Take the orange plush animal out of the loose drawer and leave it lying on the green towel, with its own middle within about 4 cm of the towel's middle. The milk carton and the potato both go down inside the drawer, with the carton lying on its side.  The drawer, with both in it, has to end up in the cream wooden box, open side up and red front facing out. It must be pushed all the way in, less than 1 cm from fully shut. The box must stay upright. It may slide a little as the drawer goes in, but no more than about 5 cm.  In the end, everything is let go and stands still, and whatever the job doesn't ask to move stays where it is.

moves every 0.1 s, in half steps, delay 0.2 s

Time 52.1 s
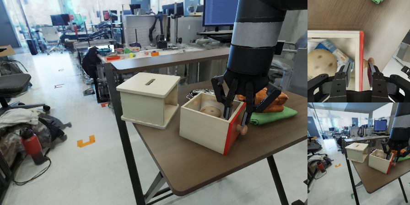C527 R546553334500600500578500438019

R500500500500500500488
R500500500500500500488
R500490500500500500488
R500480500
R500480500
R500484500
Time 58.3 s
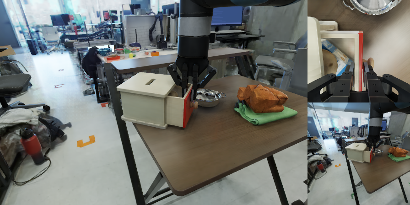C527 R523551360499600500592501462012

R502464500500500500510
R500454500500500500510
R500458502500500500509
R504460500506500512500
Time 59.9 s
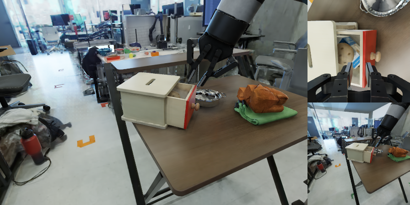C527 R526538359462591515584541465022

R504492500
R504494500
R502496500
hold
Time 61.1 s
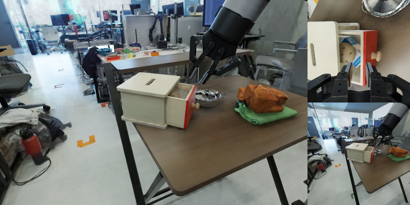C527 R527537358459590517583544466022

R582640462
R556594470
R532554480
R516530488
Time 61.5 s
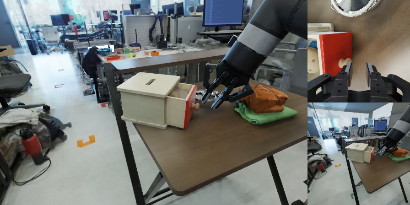C527 R538555355459590517583544466022

R508518494
R504512496
R502508498
R500504498
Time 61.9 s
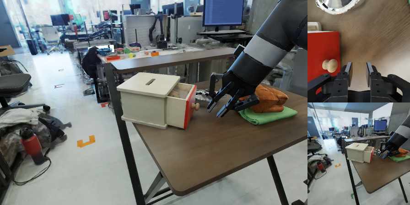C527 R540559353459590517583544466022

hold
hold
hold
hold
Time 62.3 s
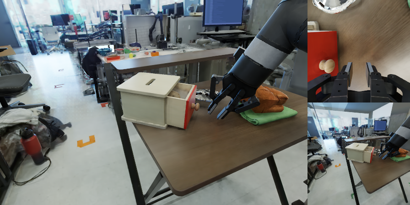C527 R540560353459590516583544466022

R474496514
R420494538
R366490559
R350490561
R376492547
R414494530
R450496516
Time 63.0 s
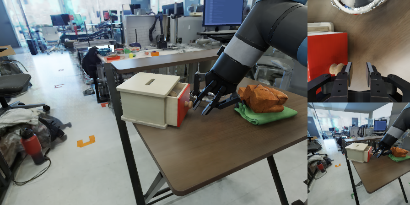C527 R529559358459590516583544465022

R474498508
R488498502
R494498500
hold
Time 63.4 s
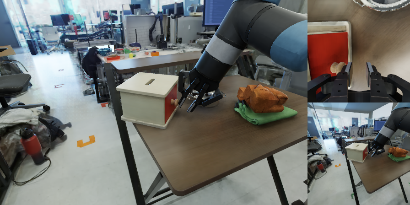C527 R521559361459590516583544465022

hold
hold
hold
hold
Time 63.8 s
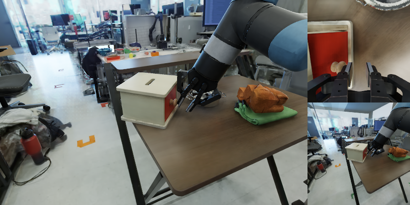C527 R520559361460590516583544466022

R508490500500500496500
R530464494496500490500
R556430484492500480500
R582398472490500472500
R596384462488500468500
R588394462490500472500
R566422470492500480500
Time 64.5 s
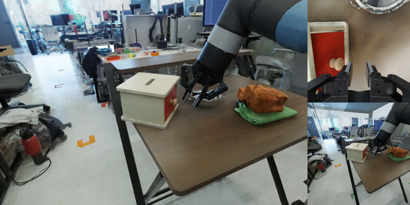C527 R525553359466593514586537465022

R544450480496500488500
R526472490498500492500
R514484496
R510492498
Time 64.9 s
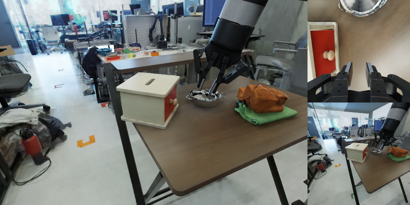C527 R534543356475596510589527464022

R506494500
R504494502
R502496502
hold
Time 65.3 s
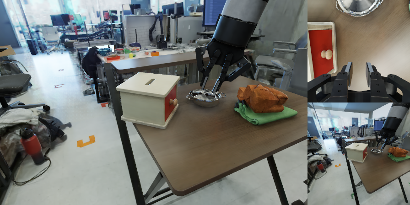C527 R535542355476597510590525463022

hold
hold
hold
R498502500500500502540
R498500500500500502540
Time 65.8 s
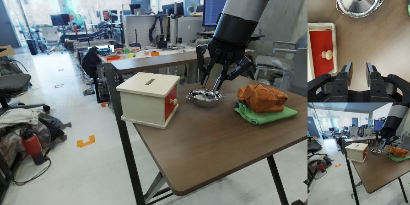C527 R535541355477597510590525463022

R498500500500500502540
R500502500500500500540
R500502498500500500540
R500502498500500500540
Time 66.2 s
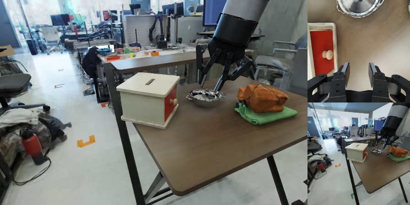C527 R535541355476597510589526463037

R500502498500500500527
R500500500500500500523
R500500500498500500519
R500500500498500500508
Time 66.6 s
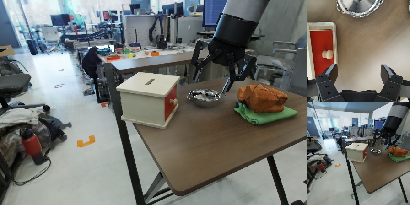C527 R535541355476597510589526463072

hold
hold
hold
hold
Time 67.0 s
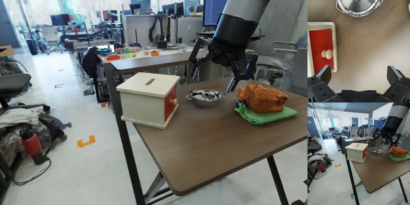C527 R535541355476597509589526463085

hold
hold
hold
hold
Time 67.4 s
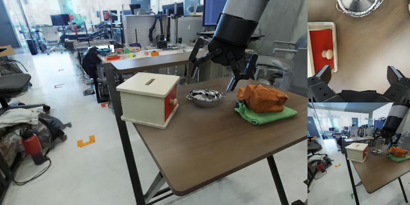C527 R535541355476597509589526463085

hold
hold
hold
hold
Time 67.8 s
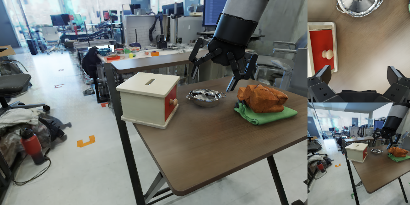C527 R535541355476597509589526463085

hold
hold
hold
hold
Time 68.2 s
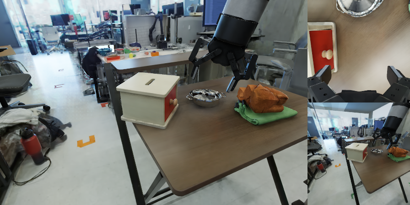C527 R535541355476597509589526463085

hold
hold
hold
hold
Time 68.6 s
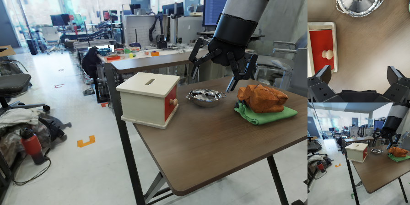C527 R535541355476597509589526463085

done
